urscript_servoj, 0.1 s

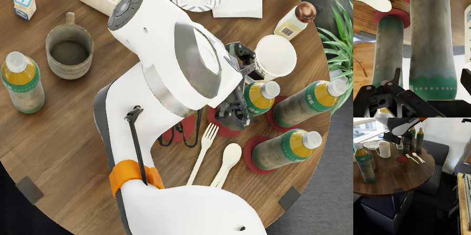R joints 21 34 -20 -86 -40 97 119, 642 -136 139, -19 -78 -60, 97 -24 0, 85. Camera 446 202 848, 22 -24 -95, -6 -97 24
servoj([0.3735, 0.5882, -0.3551, -1.5028, -0.6993, 1.6972, 2.0836])
rq_move(12)

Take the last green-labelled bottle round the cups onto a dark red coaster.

servoj([0.3864, 0.5910, -0.3445, -1.4682, -0.6945, 1.6611, 2.0727])
rq_move(1)
